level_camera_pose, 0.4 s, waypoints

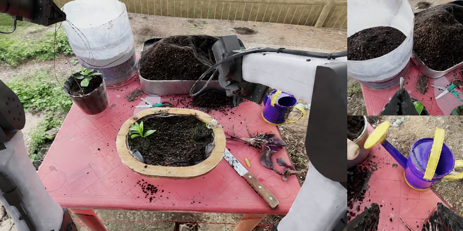R 247 417 491, 61 63 48, 70 -15 -69, 56. L -303 221 576, 39 54 75, 89 -1 -45, 2. Camera 574, -1 73 68, 100 1 0
R562604373561563548570485431056 L424555394539554575589499455002

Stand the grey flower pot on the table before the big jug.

R571603374571558539557484420055 L424556394539555574589498455000
